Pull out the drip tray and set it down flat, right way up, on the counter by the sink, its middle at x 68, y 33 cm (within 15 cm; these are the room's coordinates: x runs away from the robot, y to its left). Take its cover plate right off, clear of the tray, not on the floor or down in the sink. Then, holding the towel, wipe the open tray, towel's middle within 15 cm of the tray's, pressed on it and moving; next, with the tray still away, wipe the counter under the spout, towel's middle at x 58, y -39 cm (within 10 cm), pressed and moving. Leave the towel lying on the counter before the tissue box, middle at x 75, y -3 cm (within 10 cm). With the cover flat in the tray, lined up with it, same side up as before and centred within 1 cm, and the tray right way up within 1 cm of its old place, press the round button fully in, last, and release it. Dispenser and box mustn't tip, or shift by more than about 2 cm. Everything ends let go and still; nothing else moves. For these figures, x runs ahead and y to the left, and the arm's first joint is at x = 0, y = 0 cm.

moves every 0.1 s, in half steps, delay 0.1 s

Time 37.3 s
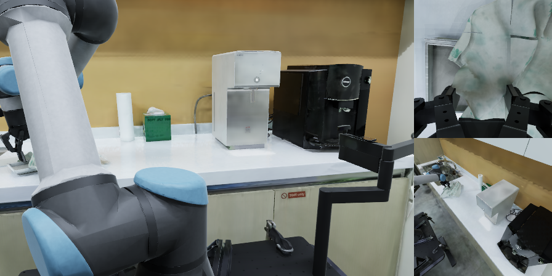C513 R358567492513598514567481572051

R466502466
R473504476
R495504496
R510504510
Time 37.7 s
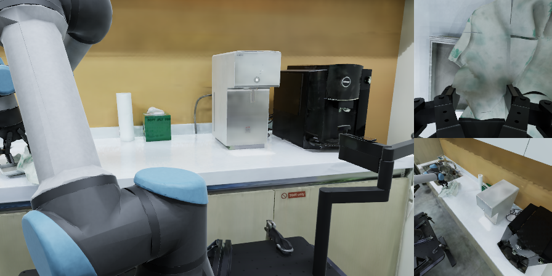C513 R353567487513598514567481572051

R523502522
R524502523
R517502516
R509502509
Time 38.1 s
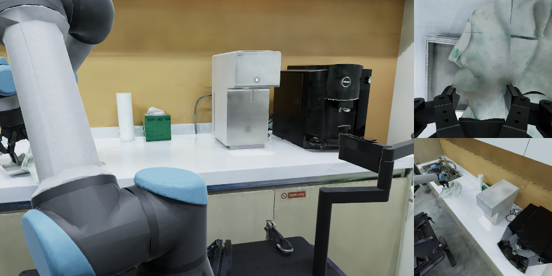C513 R356568490513598514567481572051

R504500503
R505500502
R505500502
R504500503
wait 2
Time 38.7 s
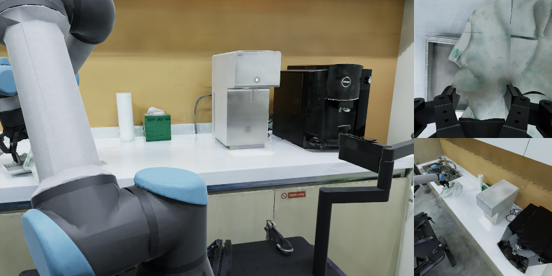C513 R356568490513598514567481572051

hold
hold
hold
hold
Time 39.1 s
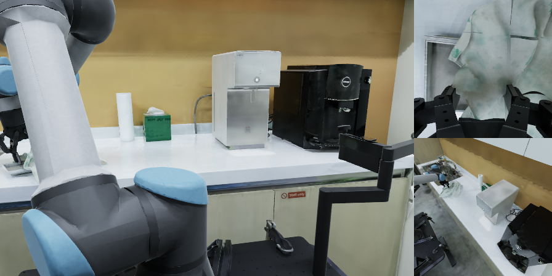C513 R356568491513598514567481572051

hold
R500486500
R499470498
R500444500
R501426502
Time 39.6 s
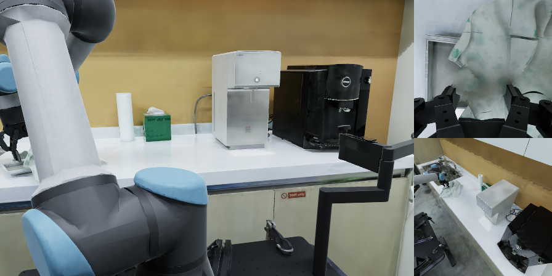C513 R357565490513598513567481572051

R512396514
R521378523
R533356532
R537346535
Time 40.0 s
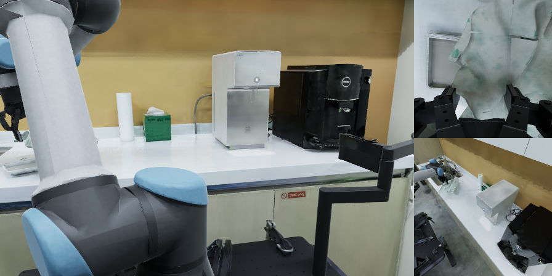C513 R360545494514598513567481572051

R553346535503488501490
R565354533504478503490
R592398519503450501490
R610434507501430502490
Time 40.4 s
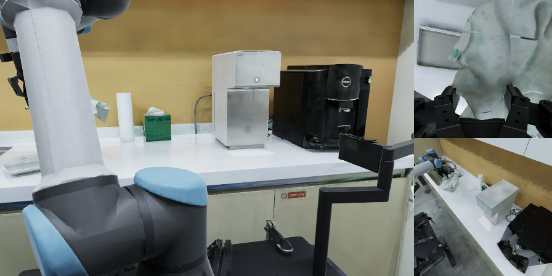C513 R370523499512598515560481578051

R629472495501408502490
R636482491501400502490
R641492488503394501490
R641494488503394501490
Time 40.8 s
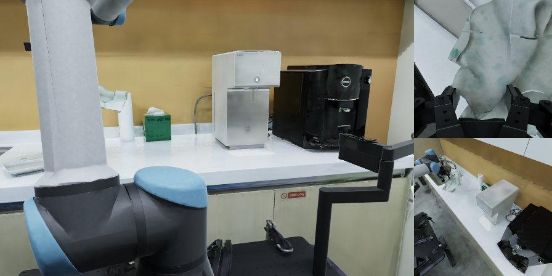C513 R396518498501598519501481598051

R633496490501394502490
R622498491501396502490
R604502492502394499490
R593504491503396501490
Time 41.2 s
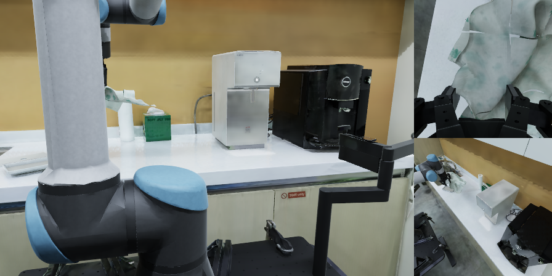C513 R419518497488598515440481578051

R579508492502394499490
R575510492500396500490
R572512491500396500490
R575512492500398500490
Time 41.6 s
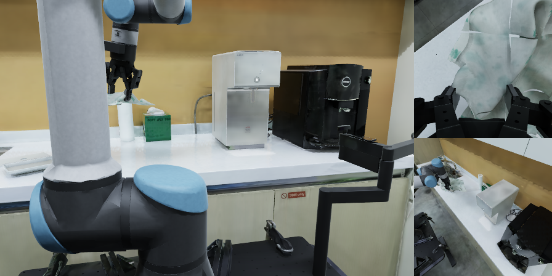C513 R431520496482598506407481532051

R584520496501408502490
R593528500502418499490
R615546507500450500490
R631562507500472500490
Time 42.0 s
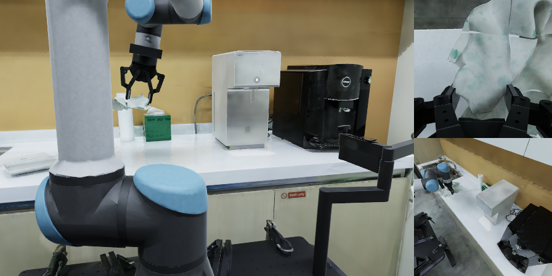C513 R450525495482598496405481474051

R643574512498494501490
R643576512
R639582519
R637586522
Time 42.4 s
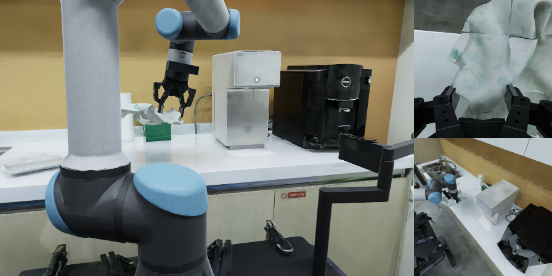C513 R472537497482598495406481471051

R631592528
R629594529
R631594529
R634588530
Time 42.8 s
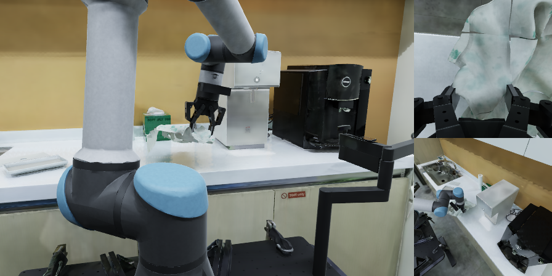C513 R496553502482598495406481471051

R641570534
R647554537
R654536538
R657528539
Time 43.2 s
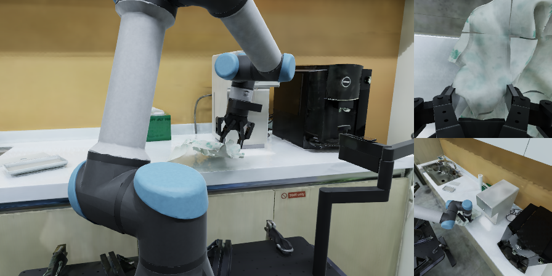C513 R522565507481598494406481471051

R643522535
R625520531
R594516522
R571510519
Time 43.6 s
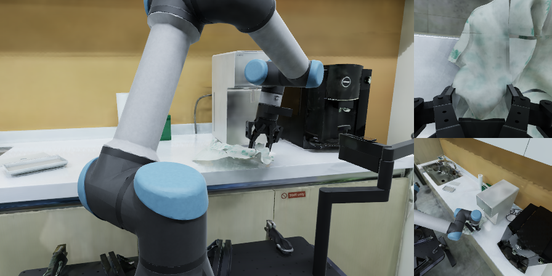C513 R547569513481598495406481471051

R555508514
R552508513
R547508511
R542508511
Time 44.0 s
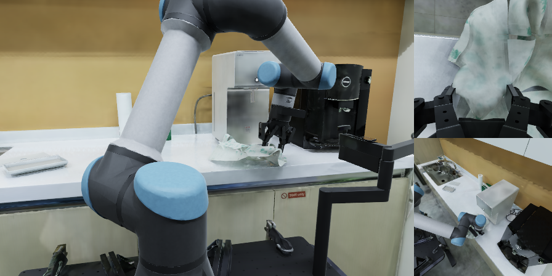C513 R558570516481598495406481471051

R524504507
R511502503
hold
hold
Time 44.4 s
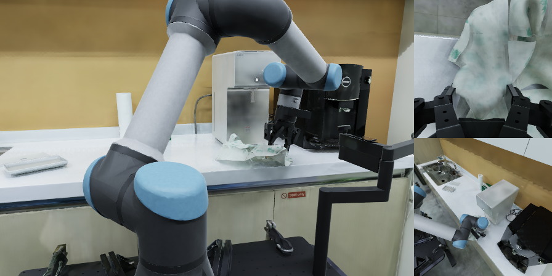C513 R562571516481598494406481471051

hold
hold
hold
hold
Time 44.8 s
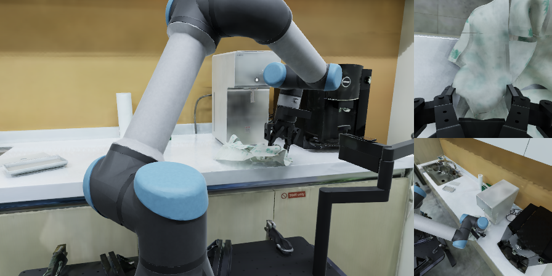C513 R562571516481598494406481471051

hold
hold
hold
hold
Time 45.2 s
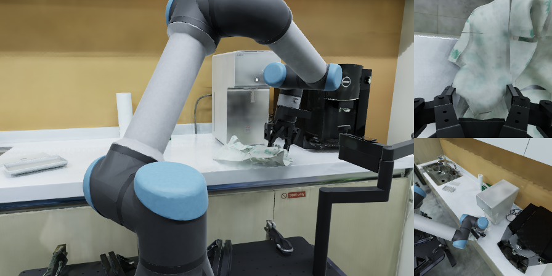C513 R562571516481598494406481471051

R514504504
R526506506
R546510509
R557512508
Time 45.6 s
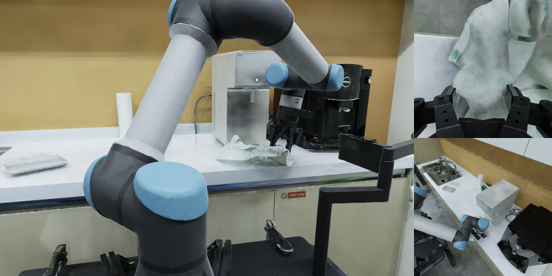C513 R565571517482598495406481471051

R555512509
R544510506
R524506503
R512504501
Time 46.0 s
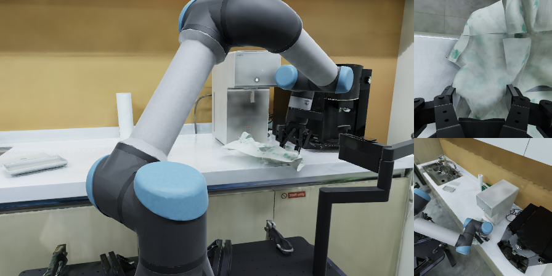C513 R573573519482598495406481471051

R504504498
R501504497
R501504497
hold
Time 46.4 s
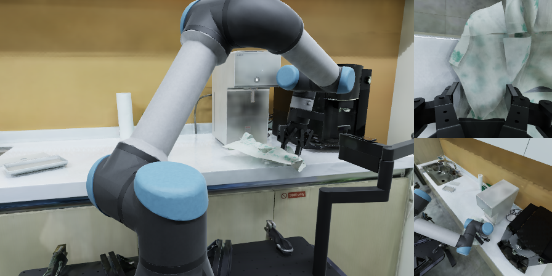C513 R574573519482598495406481471050

hold
hold
hold
R488502495
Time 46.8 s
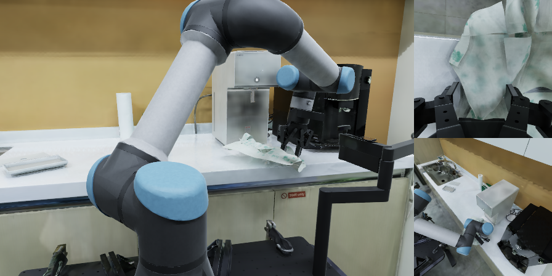C513 R574573519482598495406481471050

R476504493
R453504489
R439506487
R436506487
